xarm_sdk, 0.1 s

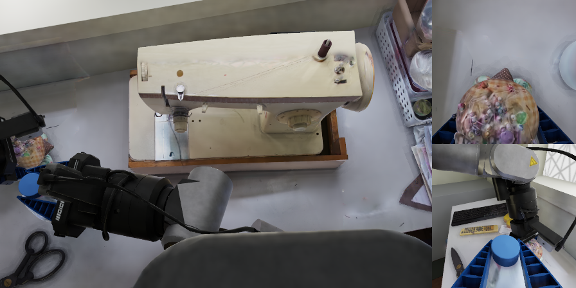R 263 284 224, 22 94 -26, 97 -23 0, 37. L 366 376 31, 12 -32 -94, -94 -34 0, 76. Camera 136 4 900, 26 -1 -97, -4 -100 0
right.set_servo_cartesian([263.0, 284.2, 224.0, -179.7, -75.0, 76.4])
right.set_gripper_position(310)
left.set_servo_cartesian([366.4, 375.6, 30.9, -179.8, -19.9, -70.1])
left.set_gripper_position(636)

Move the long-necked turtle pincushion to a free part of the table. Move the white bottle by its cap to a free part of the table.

right.set_servo_cartesian([261.8, 284.8, 222.9, -181.7, -75.0, 78.6])
right.set_gripper_position(0)
left.set_servo_cartesian([366.7, 375.6, 29.1, -179.8, -19.9, -70.1])
left.set_gripper_position(424)
